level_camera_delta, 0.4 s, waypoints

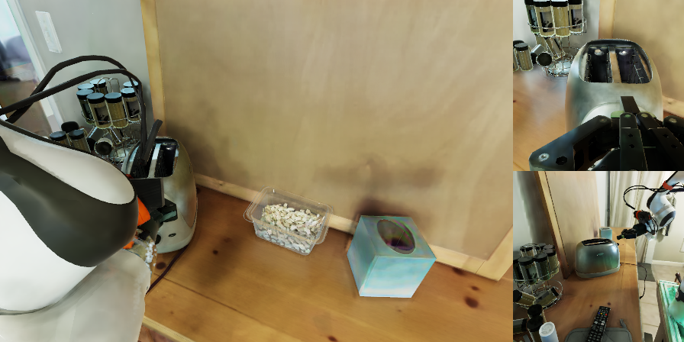R -190 358 403, -16 25 96, 99 0 16, 0. Camera 549, 3 59 81, 100 -5 0

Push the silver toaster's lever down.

R497544500502500500500
